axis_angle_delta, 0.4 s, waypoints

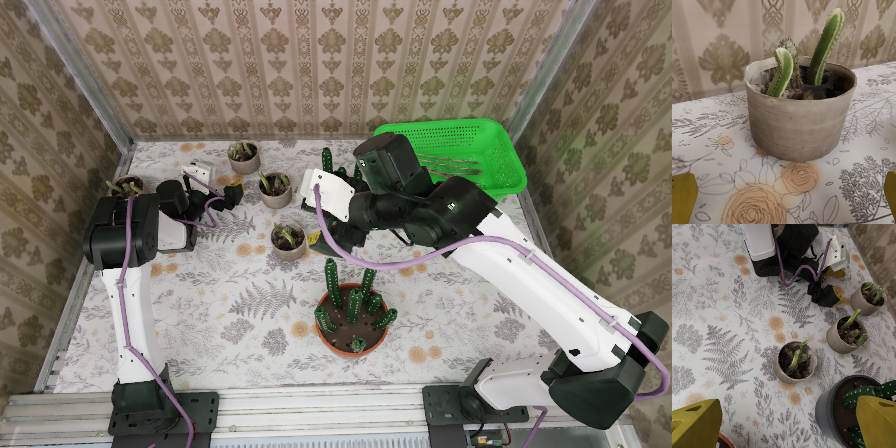R 252 -4 322, 36 68 -64, 93 -24 26, 69. L 571 262 39, 88 -45 -16, -44 -89 6, 92. Camera -91 -12 840, 54 -3 -84, -3 -100 2

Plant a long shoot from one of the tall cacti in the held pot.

right position: 0.0 0.0 0.0; gripper: 7.0
left position: 0.0 -0.1 2.6; rotation: 0.01 -0.99 -0.16 3.1; gripper: 9.3
